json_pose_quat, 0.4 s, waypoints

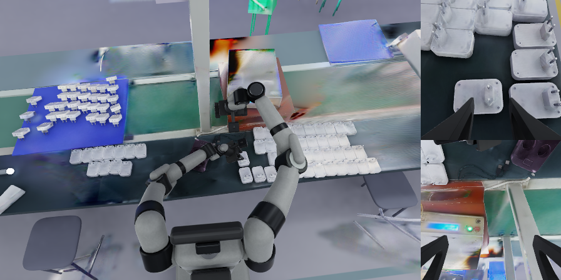R 561 -130 365, 34 1 -94, -1 100 1, 90. L 487 -196 101, 7 -72 -69, -100 -9 -1, 37. Camera -138 -11 1255, 54 -2 -84, -7 -100 -2
{"right": {"position": [0.561, -0.130, 0.365], "rotation": [0.173, -0.007, 0.985, 0.005], "gripper": 0.090}, "left": {"position": [0.487, -0.196, 0.101], "rotation": [0.262, 0.678, -0.623, 0.290], "gripper": 0.037}}

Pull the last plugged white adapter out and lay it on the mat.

{"left": {"position": [0.490, -0.168, 0.137], "rotation": [0.251, 0.686, -0.620, 0.287], "gripper": 0.038}}
